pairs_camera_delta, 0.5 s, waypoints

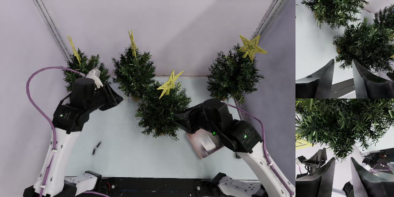R 123 77 676, -47 -17 87, 27 91 33, 34. L -132 2 708, 38 -34 86, 83 -29 -48, 37. Camera 980, -1 -55 -84

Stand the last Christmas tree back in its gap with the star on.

R: position x=-20 y=-12 z=+36 rotation rx=+1.5 ry=-1.0 rz=-1.1 grip=+1 | L: position x=+0 y=+0 z=+0 rotation rx=+0.0 ry=-0.1 rz=+0.0 grip=-1
